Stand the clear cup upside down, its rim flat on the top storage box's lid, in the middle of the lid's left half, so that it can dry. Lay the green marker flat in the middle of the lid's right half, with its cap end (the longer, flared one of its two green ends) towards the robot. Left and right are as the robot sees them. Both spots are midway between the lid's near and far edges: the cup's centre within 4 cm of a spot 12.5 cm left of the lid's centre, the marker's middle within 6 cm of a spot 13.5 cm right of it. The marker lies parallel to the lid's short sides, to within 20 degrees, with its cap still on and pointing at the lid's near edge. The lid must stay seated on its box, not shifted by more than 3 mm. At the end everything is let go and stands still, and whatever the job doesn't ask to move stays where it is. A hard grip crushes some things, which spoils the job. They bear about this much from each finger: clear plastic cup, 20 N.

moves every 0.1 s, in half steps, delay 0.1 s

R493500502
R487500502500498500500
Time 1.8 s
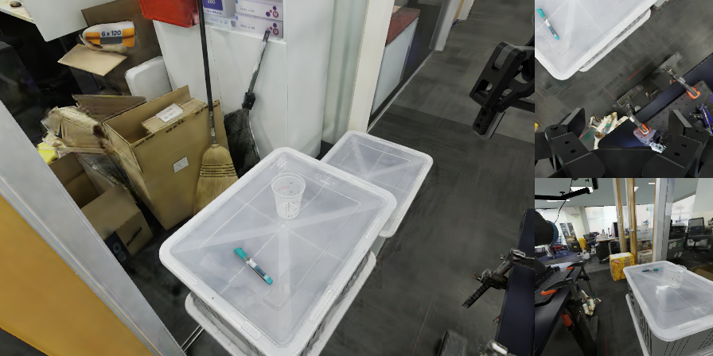C544 R569558325500600499598500519085

R465512507500494500500
R444524513500490500500
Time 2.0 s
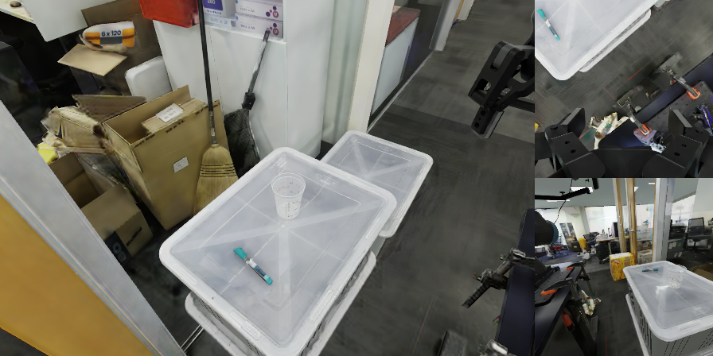C544 R569557325500600499598500520085

R409554520500482500500
R383582526500478500500
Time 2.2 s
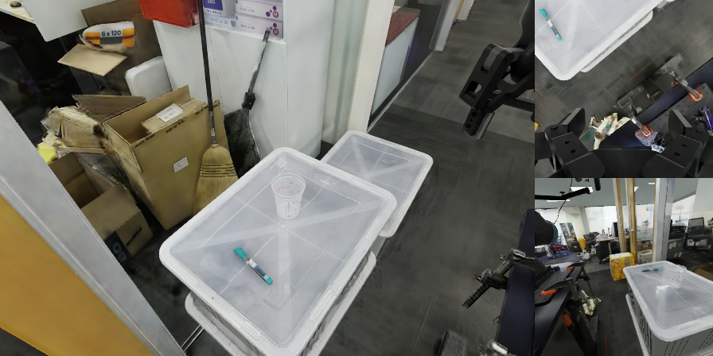C544 R565559326500600499598500522085

R349624531500470500500
R326658537500466500500
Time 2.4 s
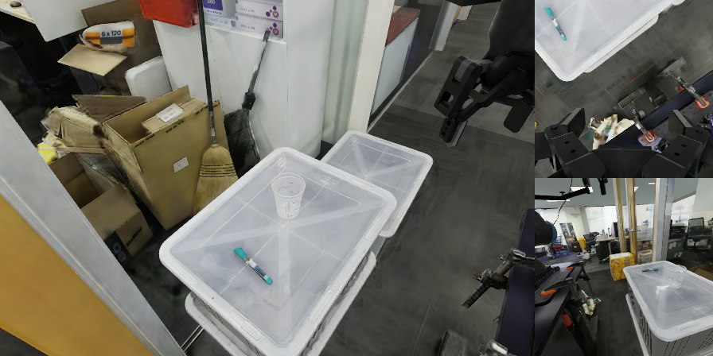C544 R557564328500600500596500527085

R302700540500462500500
R286732543500460500500
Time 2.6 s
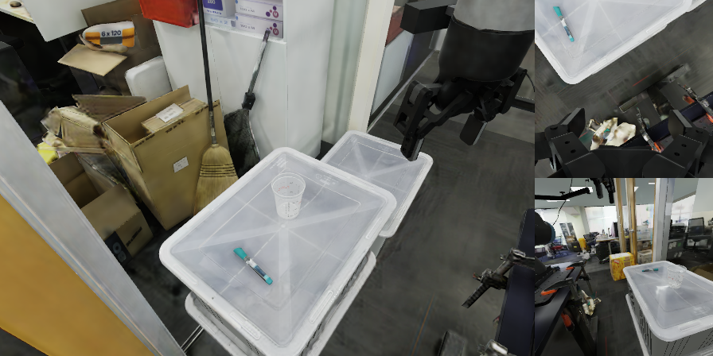C544 R546573331500600500594500534085

R279760542500458500500
R275778541500456500500
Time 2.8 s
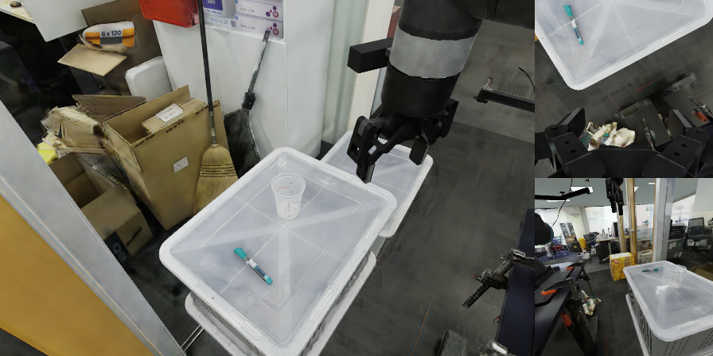C544 R536584333500600500592500540085

R285784539500458500500
R291786537500460497500
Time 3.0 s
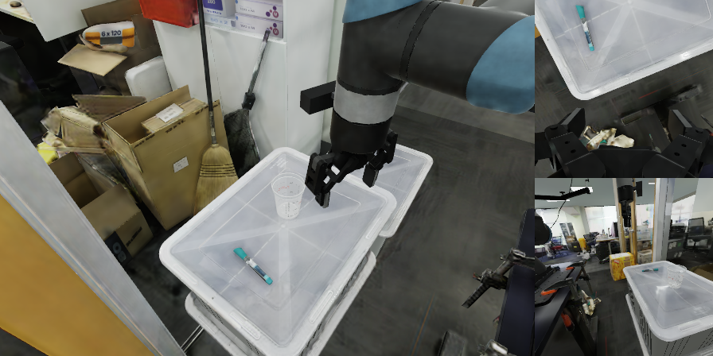C544 R523599336499600500588501548085

R317774532500464497500
R338760529500468497500
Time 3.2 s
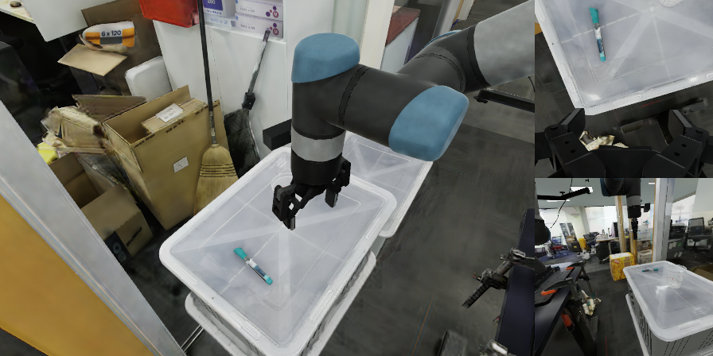C544 R507620340500600500582500557085

R371728521500474500500
R399700516500480500500
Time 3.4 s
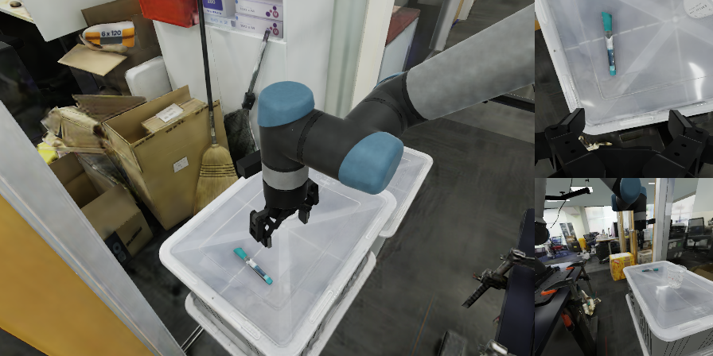C544 R499631341500600500580500560085

R434656509500486500500
R459622504500490500500
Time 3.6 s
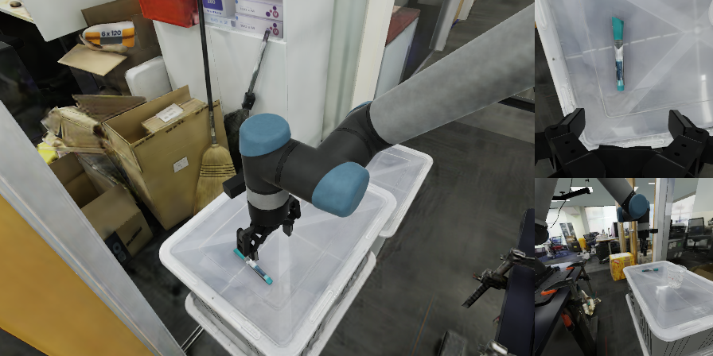C544 R493644343500600500577500564085

R479582500
R489552498
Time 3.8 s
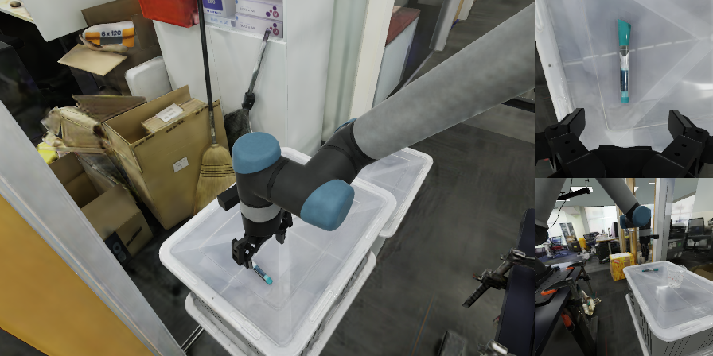C544 R490651343500600500575500566085

R495530496
R498518496
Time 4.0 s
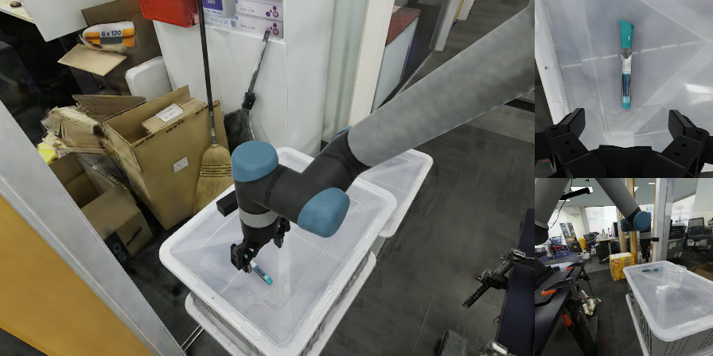C544 R489655343500600500575500566085

R501510496
R501508496
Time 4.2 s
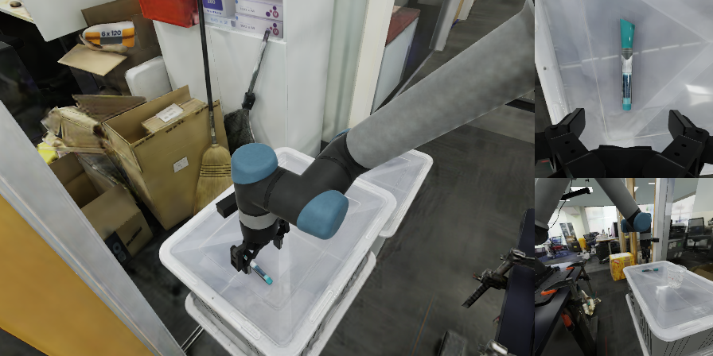C544 R489656343500600500575500566085

R501506496
R501504498
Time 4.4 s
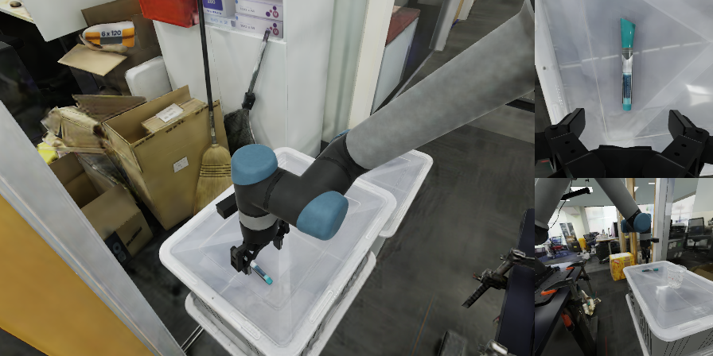C544 R489656343500600500575500567085

hold
hold
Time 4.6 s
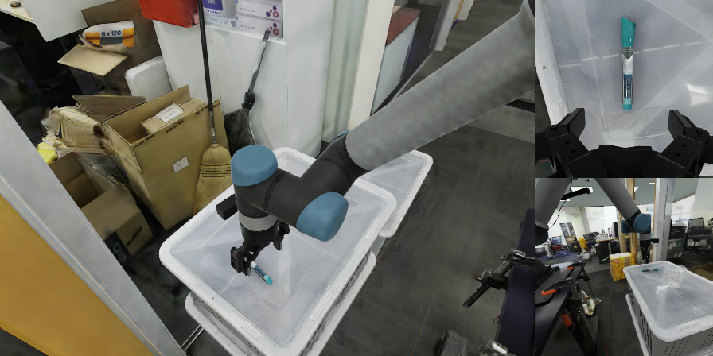C544 R489657343500600500574500567085

hold
hold
R493502508500502500460
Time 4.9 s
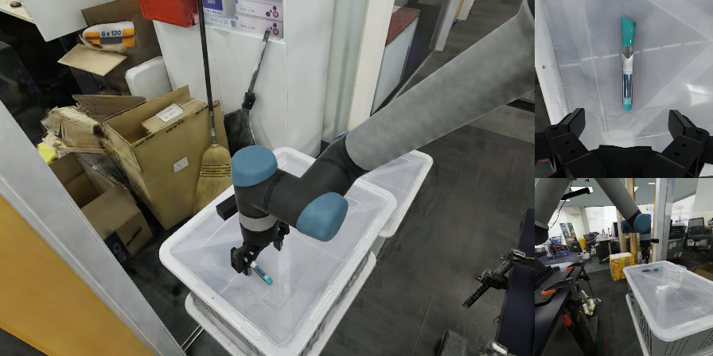C544 R489657343500600500574500567085

R486508517500500500460
R467524538500500500460
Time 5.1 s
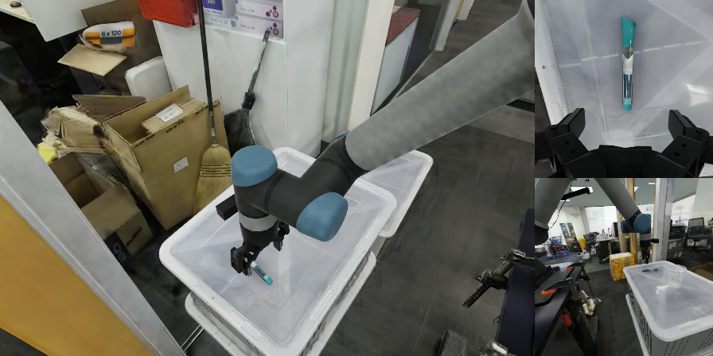C544 R488657343500600500574500567085

R450542558
R441562568500500500466
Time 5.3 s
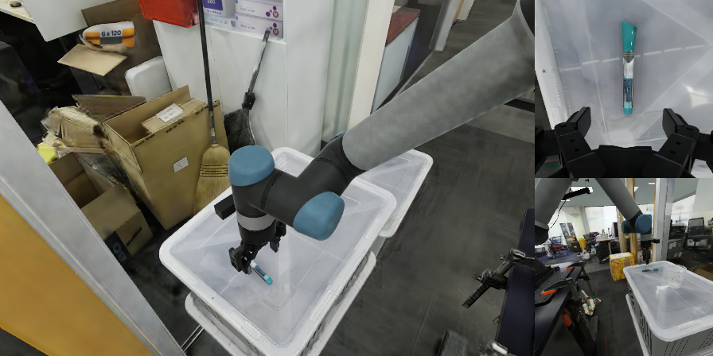C544 R486658345500600500574500567058

R439578574500500500482
R452584559500500500495
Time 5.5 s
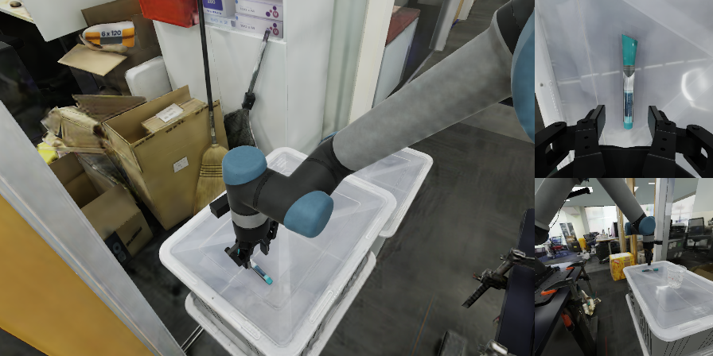C544 R482662349500600500574500567045

R467584545500500500495
R481570528
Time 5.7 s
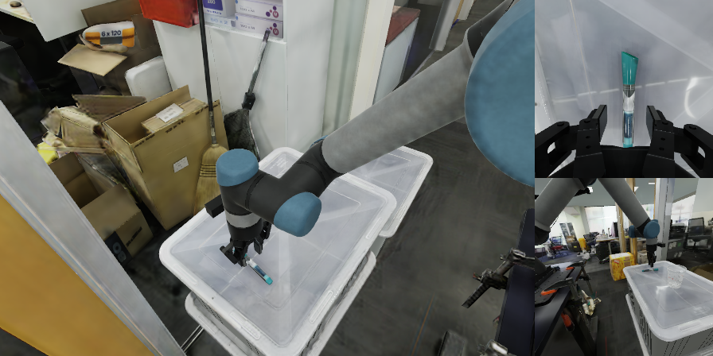C544 R479667353500600500574500567040

R490556518
R495536512
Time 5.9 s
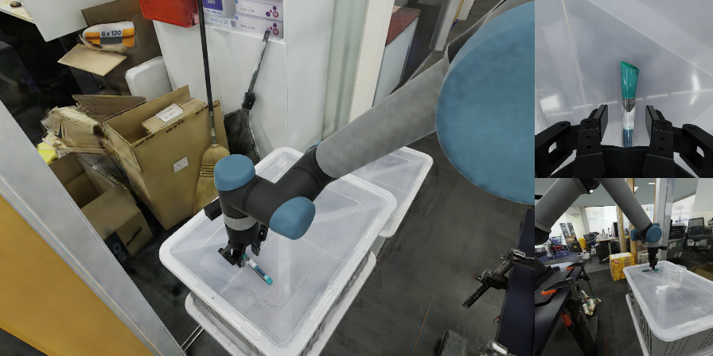C544 R478672354500600500574500567040

R498522509
R500510506500500500460
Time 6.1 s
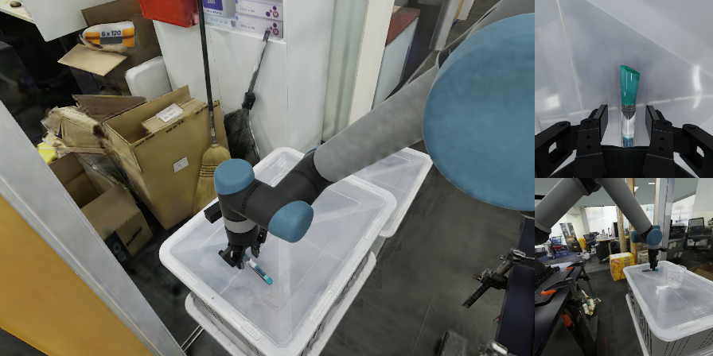C544 R478674354500600500574500567040

R500506506500502500460
R500502506500502500460
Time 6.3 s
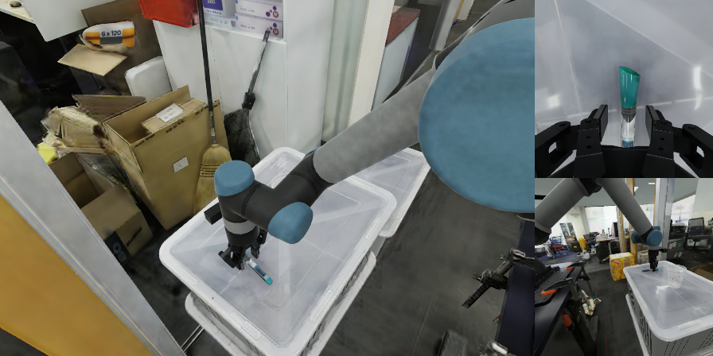C544 R478674354500600500574500567040

R502500504
R500498503500500500472
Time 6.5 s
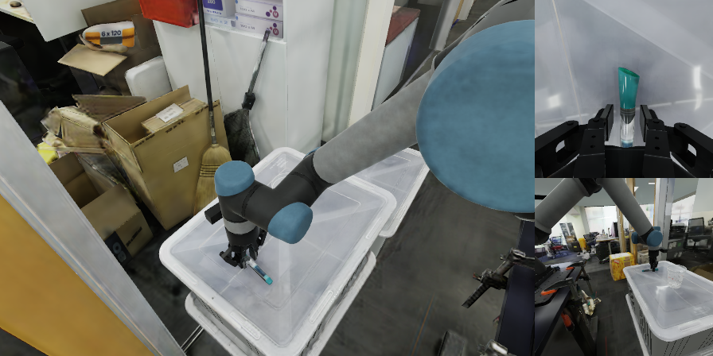C544 R478675355500600500574500567023

R500498500500500500483
R500498500500500500482
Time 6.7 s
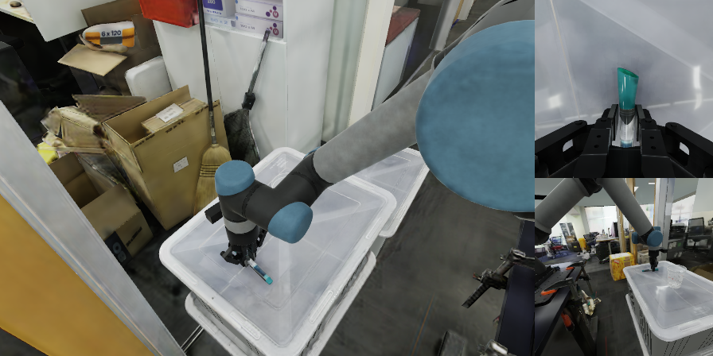C544 R478675355500600500574500567018

R501498498500500500482
hold
R501492498
R500484500
R500462500
R500442500
R505412504500508500490
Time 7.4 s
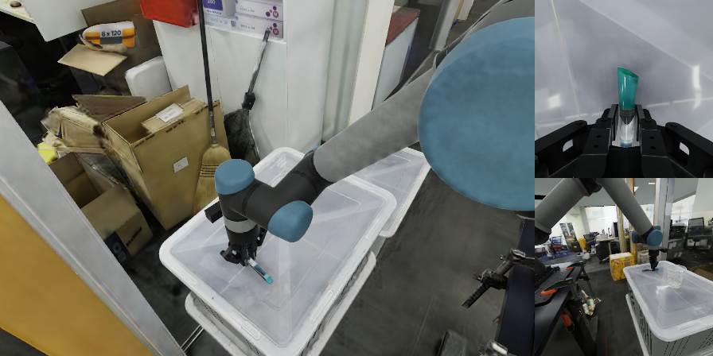C544 R478673355500600500574500567018

R511390509500514500490
R523370520499532502490
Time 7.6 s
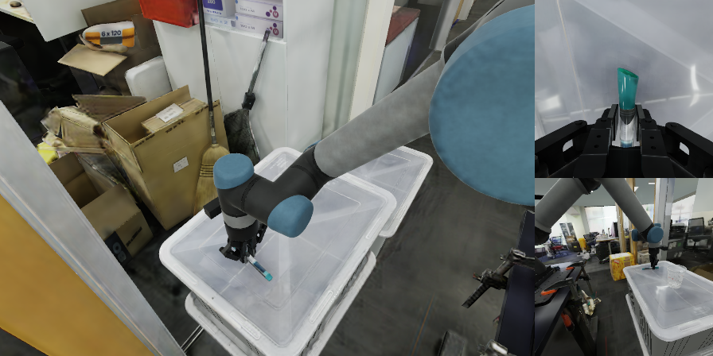C544 R478668355500600500575500566018

R533358529499548502490
R549360545496570502490
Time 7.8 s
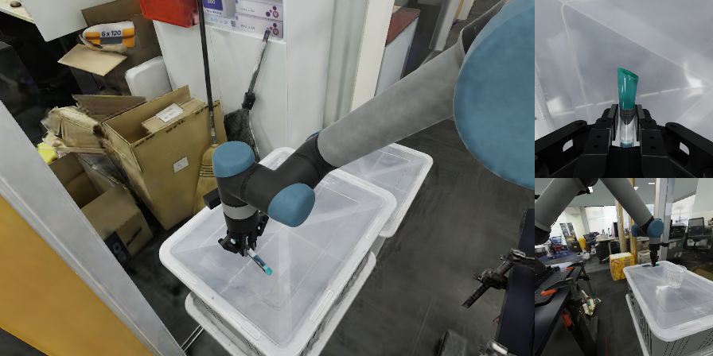C544 R479662356500600500578500562018

R561364555496588502490
R578386569496612502490
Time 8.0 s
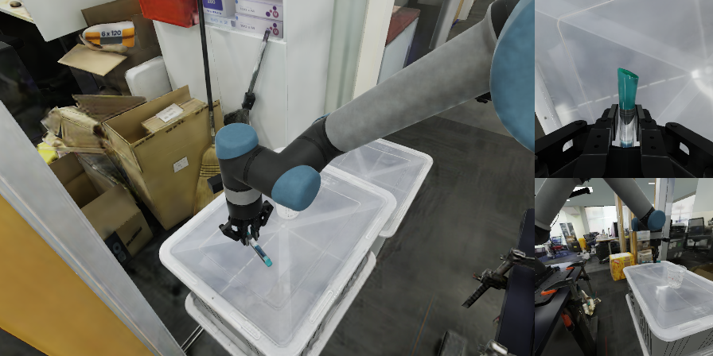C544 R482652359500600499588501548018

R590404580493628502490
R603434591492648501490
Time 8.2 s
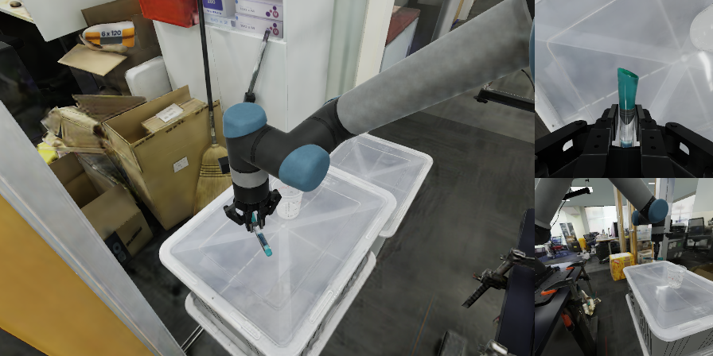C544 R487645364499600498597501526018

R613456602492662501490
R622474610489676498490
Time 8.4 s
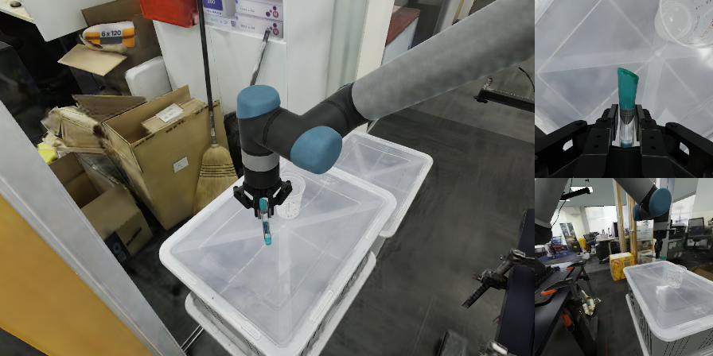C544 R493641369498600497600502495018

R628484615489684498490
R632490619485688495490
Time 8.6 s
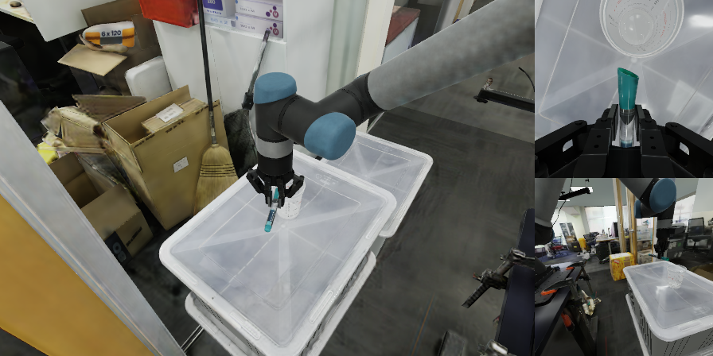C544 R501640376497600496591501459018

R634492620485690495490
R631494618484688494490
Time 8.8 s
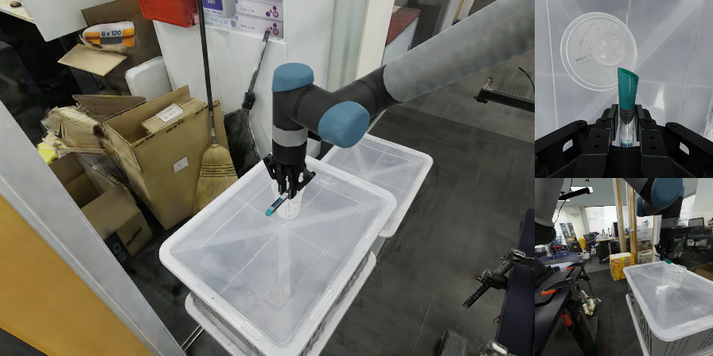C544 R508640384496600494568499427018

R626496614482682493490
R619504605484670491490
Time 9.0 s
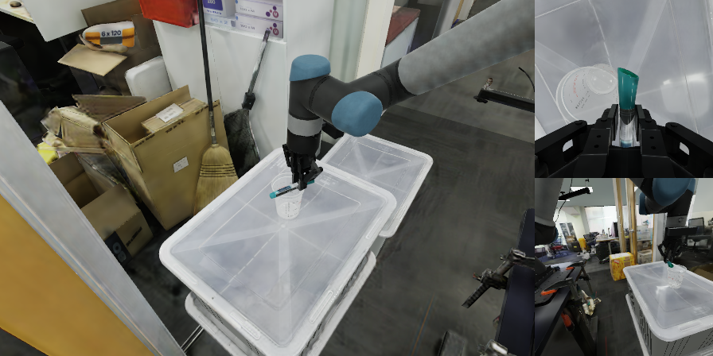C544 R516640391494600493535495406018

R609514597484660491490
R594536584487640491490
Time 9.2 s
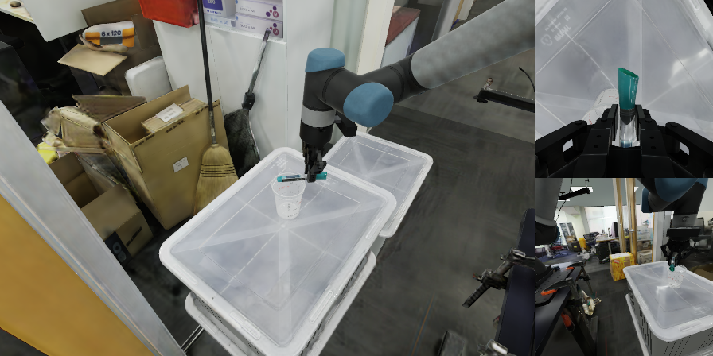C544 R523640397493599491500491400018

R581558572487626491490
R564586555488602492490
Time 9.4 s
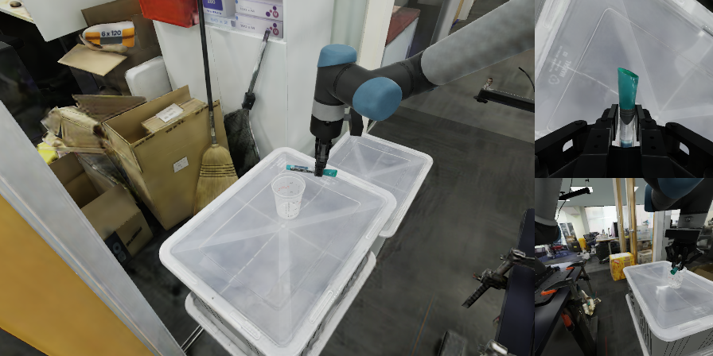C544 R529642402493599490471489405018

R549606542491584495490
R530620526493560496490
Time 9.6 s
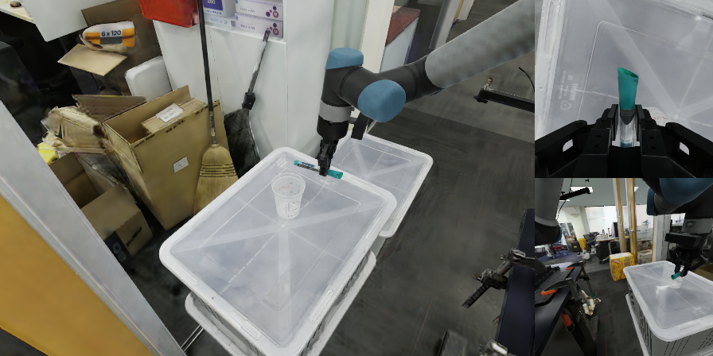C544 R532646405492599490456487411018

R517628514494542498490
R506626502496526499490
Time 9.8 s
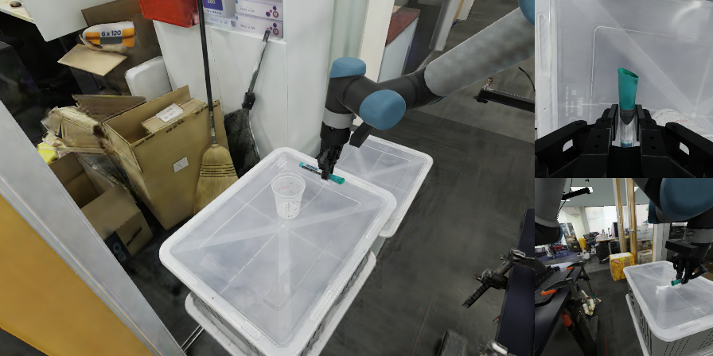C544 R534655407491599489442486420018

R498622496498514499490
R495602493500508500490
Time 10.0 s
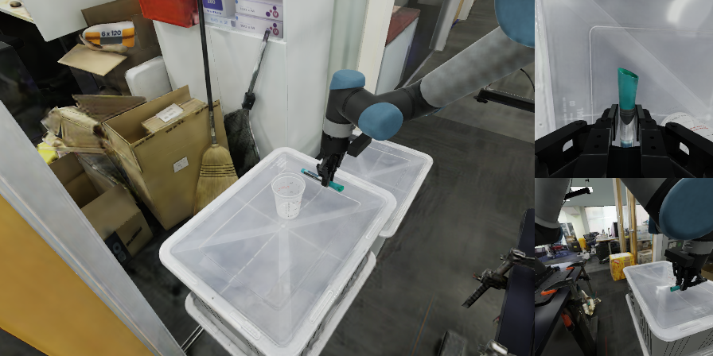C544 R535661407491599489438486422018

R495586493
R495562493
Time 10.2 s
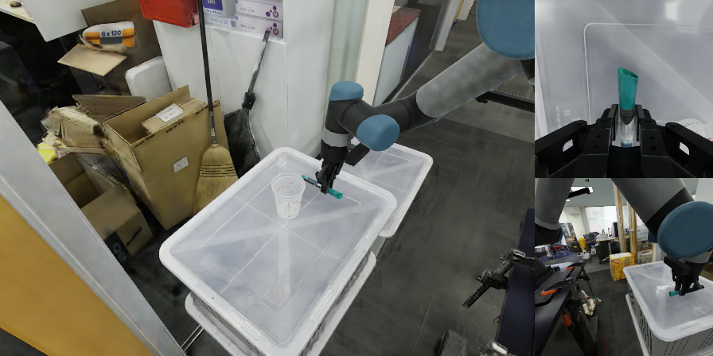C544 R535667407491599489437486424018

R494542495
R494526495
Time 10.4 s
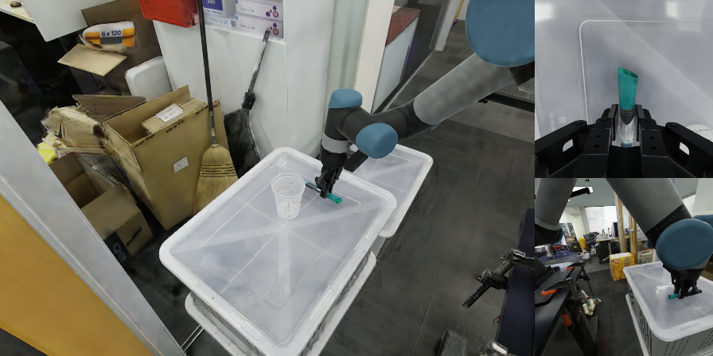C544 R535671406491599489436486424018

R495514496
R495508496
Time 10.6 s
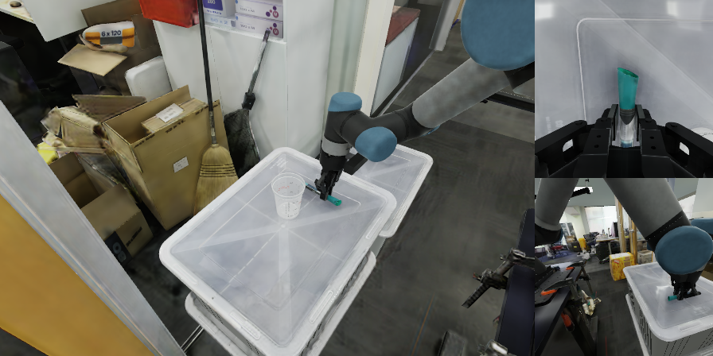C544 R534673406491599489436486424018

R494506498
R494504498
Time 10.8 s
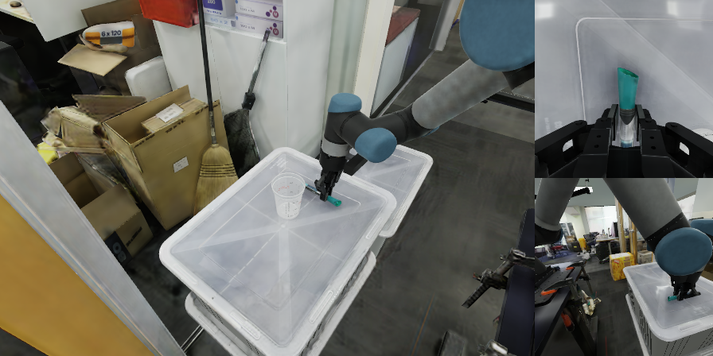C544 R534673406491599489436486424018

R495504496
R497502497
